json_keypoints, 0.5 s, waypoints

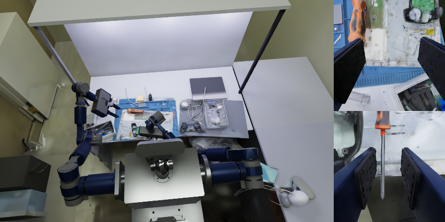R 352 44 19, 17 -4 -99, -22 -98 0, 24. L 500 271 140, -6 -52 -85, -99 12 0, 54. Camera -172 -12 1258, 50 -3 -86, -9 -100 -1
{"right": {"points": [332.2, 48.6, 137.6, 357.1, 66.1, 19.4, 347.5, 22.7, 19.3]}, "left": {"points": [507.1, 333.9, 241.9, 463.2, 275.7, 139.7, 536.8, 267.1, 139.8]}}

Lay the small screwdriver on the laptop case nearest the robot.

{"right": {"points": [332.1, 49.5, 136.0, 357.7, 67.4, 18.1, 348.2, 24.4, 17.8]}, "left": {"points": [507.0, 333.9, 242.2, 463.2, 275.8, 139.9, 536.7, 267.2, 140.0]}}
